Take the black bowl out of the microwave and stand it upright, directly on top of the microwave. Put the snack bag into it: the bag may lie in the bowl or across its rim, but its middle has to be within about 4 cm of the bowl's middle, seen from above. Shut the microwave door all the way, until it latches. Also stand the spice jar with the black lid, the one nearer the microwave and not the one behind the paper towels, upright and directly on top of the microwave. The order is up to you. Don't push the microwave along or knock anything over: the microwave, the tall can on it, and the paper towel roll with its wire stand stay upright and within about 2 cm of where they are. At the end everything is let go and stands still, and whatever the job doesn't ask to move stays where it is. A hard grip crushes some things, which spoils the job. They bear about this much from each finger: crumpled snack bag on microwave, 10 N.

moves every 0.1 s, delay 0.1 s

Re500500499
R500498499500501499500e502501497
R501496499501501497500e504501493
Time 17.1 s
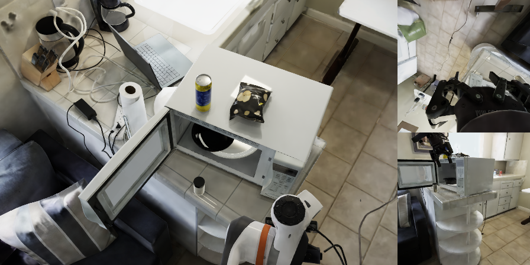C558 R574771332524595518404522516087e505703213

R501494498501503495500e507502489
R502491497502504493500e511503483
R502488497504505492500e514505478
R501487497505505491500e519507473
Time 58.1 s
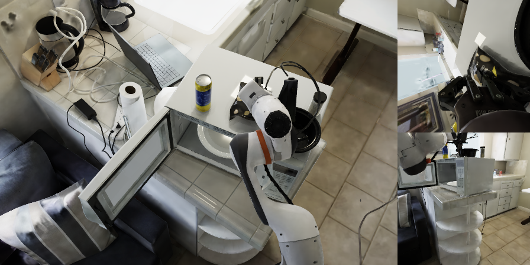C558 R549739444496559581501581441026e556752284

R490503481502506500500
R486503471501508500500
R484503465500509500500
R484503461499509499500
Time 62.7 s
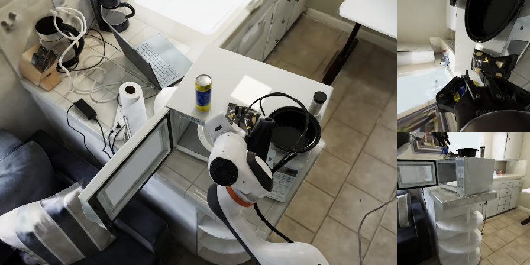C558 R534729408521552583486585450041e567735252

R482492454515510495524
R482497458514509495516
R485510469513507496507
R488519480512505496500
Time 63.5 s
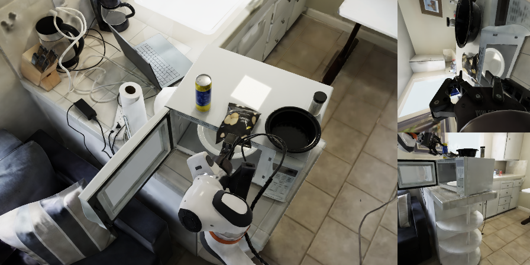C558 R530741391538536585486593467069e568731236

R492503502508499499500
R492503502507499499500
R492500503506498499500
R492497503506498499500
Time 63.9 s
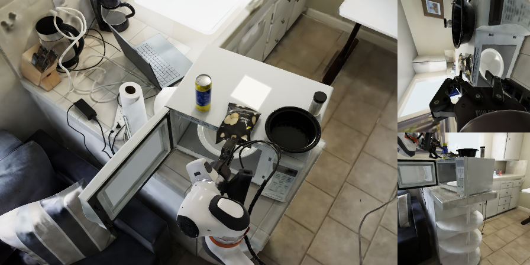C558 R530747391539533586486594470069e569731235

R492495503506498499500
R492495503506498499500
R492495503506498499500
R492494503506498499500
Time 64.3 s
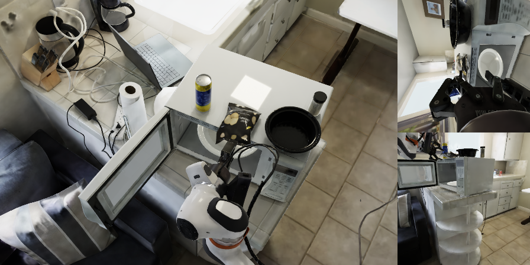C558 R530750391540532586486595471069e569732235

R492491503505498499500
R492488503505498499500
R492486503505498499500
R492485503505498499500
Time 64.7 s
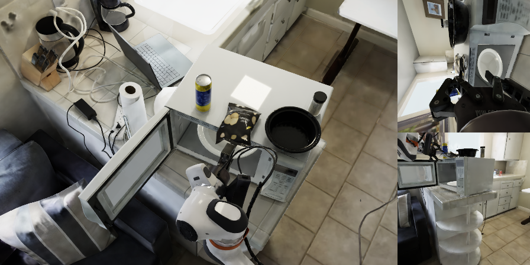C558 R530751391540531586487595472069e569732235

R492486503504497499500
R492487503503497499500
R493490502503498500500
R496492502
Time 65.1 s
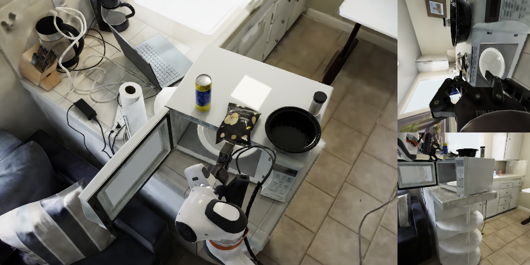C558 R529749391539529587488596474069e568731235

R499495502
R501497501
R502498501
R502499501
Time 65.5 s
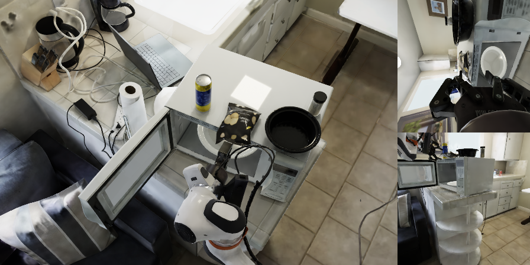C558 R528748392538527588488596476069e568731235

hold
hold
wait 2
R504500510506498497500
R509500520512497494500
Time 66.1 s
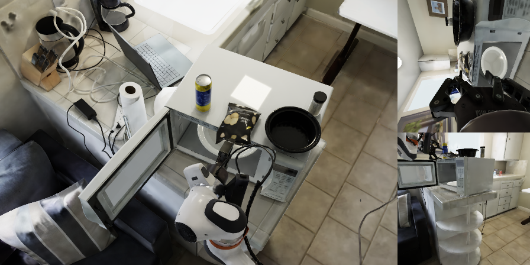C558 R528747392538526588488596477069e568731235

R514502530513497494500
R516505536510498496500
R513503540505499499500
R510499543
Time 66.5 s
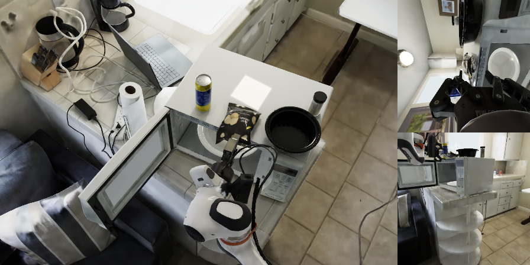C558 R534748398538514592495599488069e569732238

R504497534
R500497523
R498499513
R497501508
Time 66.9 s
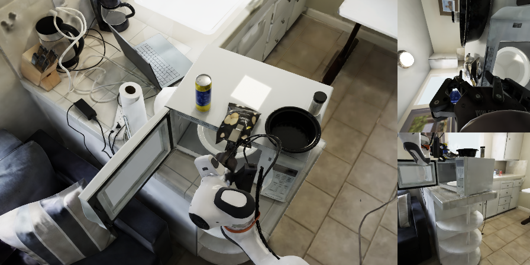C558 R536747406538512592494599489069e568733244

R498495505502499499500
R497488504504499498500
R497488503506500498495
R497489501508500497495
